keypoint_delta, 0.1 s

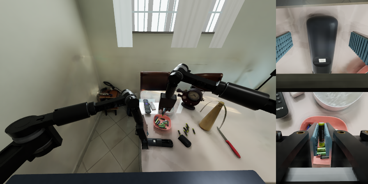R 198 518 487, 6 96 29, 98 0 -21, 9. L 66 608 307, 26 97 -2, 6 1 100, 84. Base. Camera 623, 0 56 83, 100 -1 0

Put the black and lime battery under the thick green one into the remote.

R500500500505500499496500501 L499500503500500500500500500 B500500500
